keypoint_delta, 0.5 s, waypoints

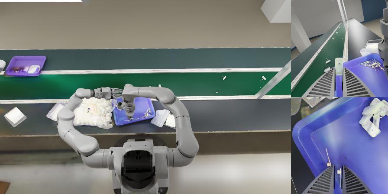R -104 1305 614, -1 100 0, 25 0 97, 17. L -154 1166 768, 92 32 23, 13 30 -94, 17. Camera 1326, 1 85 53, 100 -1 0

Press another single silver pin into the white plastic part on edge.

R506501502502500496504500505 L500500500498495516502505484
